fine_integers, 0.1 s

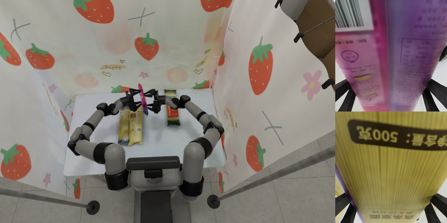R 472 81 252, 4 100 -8, 42 5 91, 78. L 517 96 229, 40 -90 -16, -45 -4 -89, 78. Camera -169 -46 1279, 48 -1 -88, -3 -100 0
47155,8149,25196,-4965,-20724,-19333,7753,51711,9576,22852,9923,-21636,20334,7810

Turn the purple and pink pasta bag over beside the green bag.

47338,7949,25097,-5072,-20834,-19294,5990,51779,9649,22855,10008,-21632,20364,9000
